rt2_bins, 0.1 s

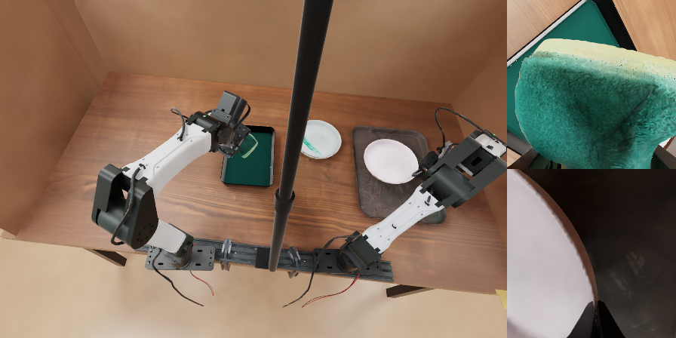R 284 -520 82, 26 28 -92, -57 -73 -38, 2. L 326 93 197, 53 -19 -83, 63 -57 53, 49. Camera -185 49 870, 52 -1 -86, 2 -100 2

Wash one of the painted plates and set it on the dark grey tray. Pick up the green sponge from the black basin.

0 127 122 124 128 129 128 255 128 128 128 128 128 128 136
